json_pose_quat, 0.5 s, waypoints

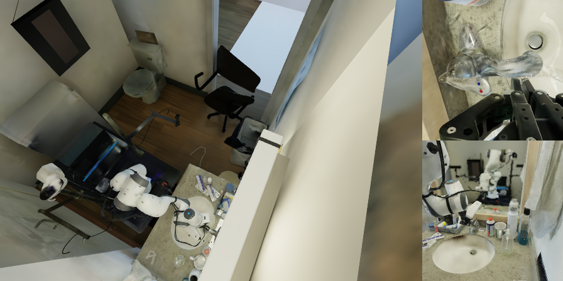R 628 1 129, 33 -2 -94, -94 11 -33, 8. Camera 703 -46 1782, -22 38 -90, 87 50 0
{"arm": {"position": [0.628, 0.001, 0.129], "rotation": [0.121, -0.657, 0.735, -0.119], "gripper": 0.008}}

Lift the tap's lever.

{"arm": {"position": [0.665, 0.002, 0.138], "rotation": [0.122, -0.659, 0.733, -0.117], "gripper": 0.000}}
